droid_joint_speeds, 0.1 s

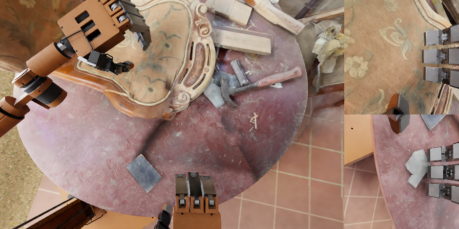R joints 130 -51 -152 -100 -30 -7 82, 360 -99 22, -19 0 -98, -97 -14 19, 64, tips -133 -46 137, -166 -120 130, -144 -149 123, -118 -174 117. L joints -61 -94 -105 121 -129 -16 -48, 470 393 114, 8 0 -100, 67 74 6, 61, tips -132 58 131, -154 125 129, -129 152 129, -104 177 117. Camera 433 63 565, 11 18 -98, 87 -50 1

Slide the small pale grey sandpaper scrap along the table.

[-0.08, 0.07, 0.08, -0.03, 0.01, -0.06, -0.03, 0.45, 0.000, 0.000, 0.000, 0.000, 0.000, 0.000, 0.000, 0.000, 0.000, 0.000, 0.000, 0.000, 0.00, 0.00, 0.00, 0.00, 0.00, 0.00, 0.00, 0.51, 0.000, 0.000, 0.000, 0.000, 0.000, 0.000, 0.000, 0.000, 0.000, 0.000, 0.000, 0.000]
